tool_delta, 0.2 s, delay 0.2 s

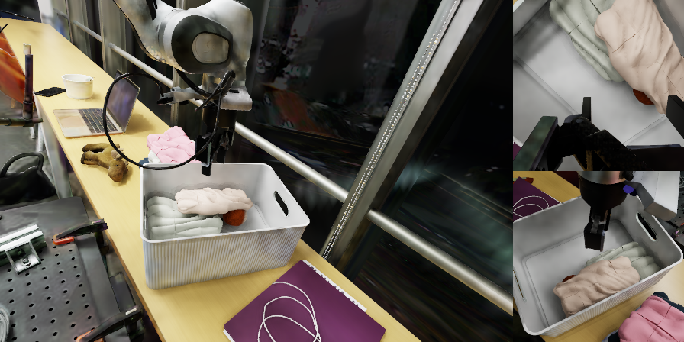R -38 324 551, 3 100 -2, 33 1 94, 72. Camera 548, 11 49 86, 98 -21 0

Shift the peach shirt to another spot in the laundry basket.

R495515512499504509501
